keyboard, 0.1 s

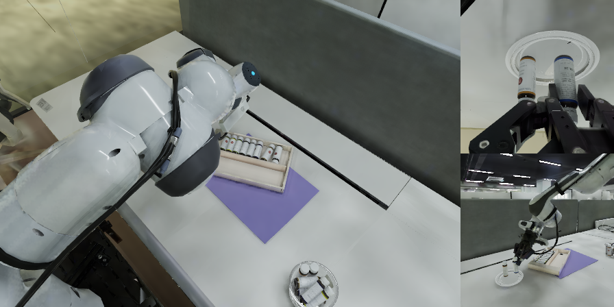R -127 754 771, -53 76 36, -57 -1 -82, 22. Camera 833, 0 79 61, 100 0 0

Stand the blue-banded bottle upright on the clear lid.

> x22
